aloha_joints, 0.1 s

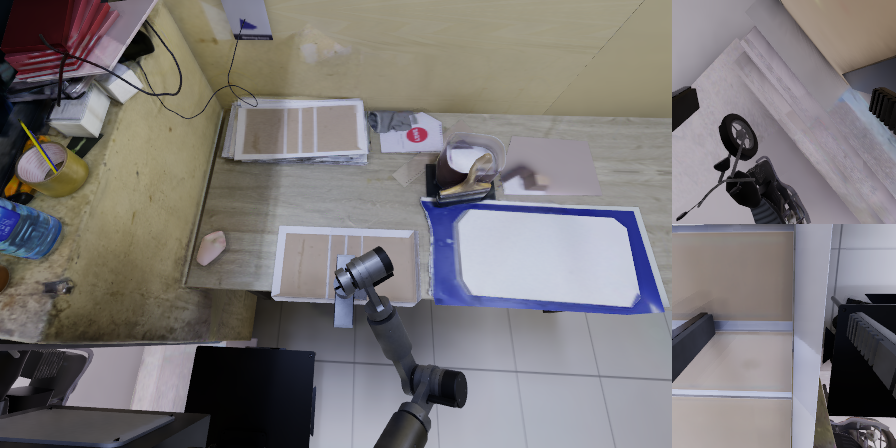R joints 134 -57 -114 -101 51 124 122, 329 -365 16, 4 0 -100, -100 1 -4, 73. L joints -155 -48 102 -130 -90 143 -24, 339 477 339, 31 0 -95, -63 -74 -21, 92. Camera 216 -367 886, 35 4 -94, 4 -100 -2
[-2.697, -0.842, 1.785, -2.273, -1.572, 2.496, -0.422, 1.00, 2.343, -0.988, -1.985, -1.764, 0.890, 2.164, 2.126, 0.79]

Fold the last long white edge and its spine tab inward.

[-2.697, -0.842, 1.785, -2.273, -1.572, 2.496, -0.422, 1.00, 2.353, -0.995, -1.997, -1.728, 0.886, 2.158, 2.112, 0.73]
